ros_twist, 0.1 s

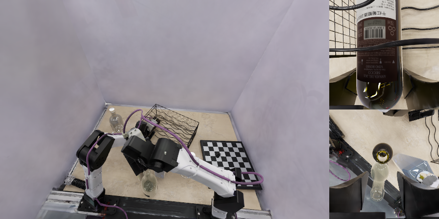R 135 70 303, 43 42 -80, 71 -71 1, 63. L 444 140 34, 73 -17 -66, -45 -85 -27, 74. Camera -94 -27 873, 70 3 -72, 8 -100 3

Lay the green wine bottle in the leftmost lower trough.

right_twist: {linear: {x: 0.000, y: 0.000, z: 0.000}, angular: {x: 0.00, y: 0.00, z: 0.00}}
right_gripper: {position: 0.064}
left_twist: {linear: {x: -0.001, y: 0.000, z: -0.011}, angular: {x: 0.00, y: 0.00, z: 0.00}}
left_gripper: {position: 0.033}
